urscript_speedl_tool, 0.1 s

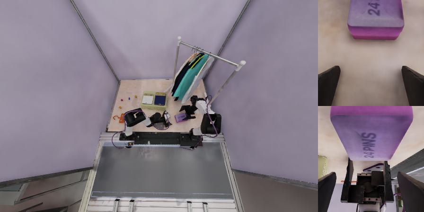R 208 875 362, -34 94 -8, 22 0 -98, 92. L 89 941 335, 93 31 21, 23 -3 -97, 91. Camera 962, -3 88 47, 100 3 0

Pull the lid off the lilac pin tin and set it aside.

speedl(in_tool([-0.009, 0.004, 0.000, -0.02, -0.02, 0.03]), a=5) # right
rq_move(0) # right
speedl(in_tool([0.000, 0.000, 0.000, 0.00, 0.00, 0.00]), a=5) # left
rq_move(1) # left
